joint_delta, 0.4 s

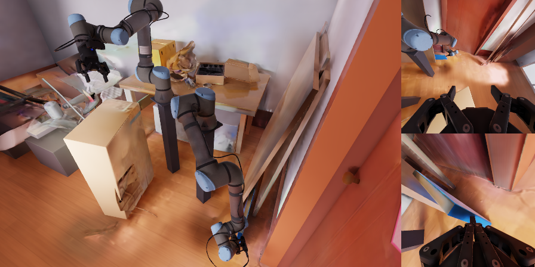R joints -197 -212 -41 -41 125 -81, -115 -690 121, 66 12 -74, -38 -80 -47, 0. L joints 111 -82 -111 -53 121 278, -471 33 1133, -14 -63 -76, -91 -21 35, 88. Camera -721 -981 1541, 53 58 -62, 74 -67 0

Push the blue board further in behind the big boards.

R501501495506499500499
